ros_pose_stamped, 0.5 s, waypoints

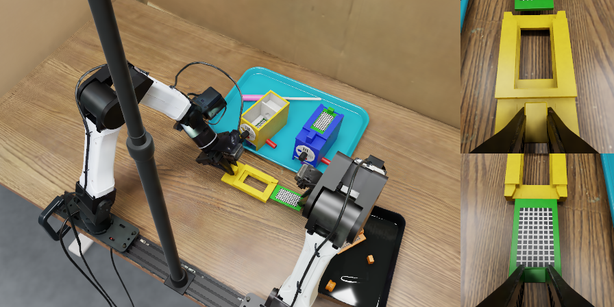R 307 -157 39, -1 66 -75, 100 1 -1, 15. L 305 51 29, -1 -70 -71, -100 0 1, 16. Camera -259 -285 1067, 48 29 -83, 51 -86 -1
right_pose: {position: {x: 0.3068, y: -0.1574, z: 0.0393}, orientation: {x: -0.659, y: -0.666, z: -0.245, w: 0.251}}
right_gripper: {position: 0.0154}
left_pose: {position: {x: 0.3049, y: 0.0509, z: 0.0295}, orientation: {x: 0.655, y: -0.654, z: 0.263, w: 0.273}}
left_gripper: {position: 0.0161}

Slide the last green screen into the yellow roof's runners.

right_pose: {position: {x: 0.3060, y: -0.1431, z: 0.0352}, orientation: {x: -0.659, y: -0.664, z: -0.245, w: 0.254}}
right_gripper: {position: 0.0000}
left_gripper: {position: 0.0000}
